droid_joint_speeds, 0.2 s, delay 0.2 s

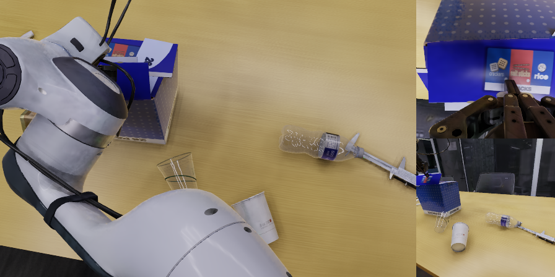R joints 31 19 20 -90 -34 126 56, 548 510 290, 48 5 -88, -15 99 -2, 1. Camera 219 216 989, 33 7 -94, 21 -98 0

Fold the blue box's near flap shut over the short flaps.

[-0.02, 0.05, 0.00, 0.01, 0.00, 0.04, 0.00, 0.99]
